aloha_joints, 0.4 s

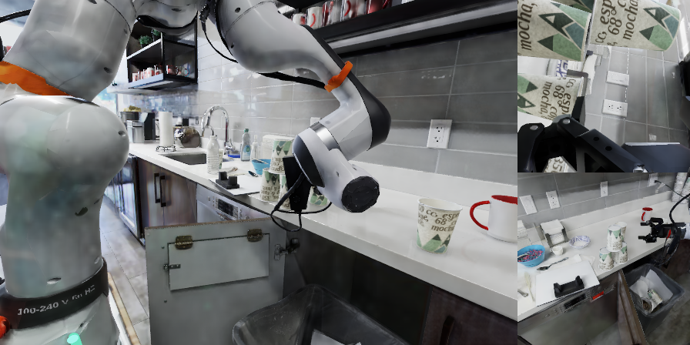R joints 25 24 -47 -133 114 85 -68, 611 36 170, 60 80 -2, -15 13 98, 88. Camera 4 -441 297, 63 75 -21, 77 -64 3
[0.443, 0.419, -0.828, -2.315, 1.987, 1.482, -1.180, 1.00]

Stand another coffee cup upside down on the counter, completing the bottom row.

[0.282, 0.592, -0.741, -2.069, 1.889, 1.405, -0.536, 1.00]
